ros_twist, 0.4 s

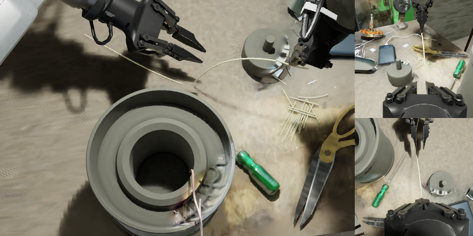R 393 -250 156, 8 14 -99, 85 -53 0, 1. L 469 -131 96, -45 -72 -53, -85 53 0, 20. Camera 132 -2 871, 30 -8 -95, -27 -96 0

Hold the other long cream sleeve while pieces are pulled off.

right_twist: {linear: {x: 0.003, y: -0.001, z: 0.002}, angular: {x: 0.00, y: -0.01, z: 0.00}}
right_gripper: {position: 0.000}
left_twist: {linear: {x: -0.030, y: -0.005, z: -0.010}, angular: {x: 0.05, y: 0.08, z: 0.15}}
left_gripper: {position: 0.020}
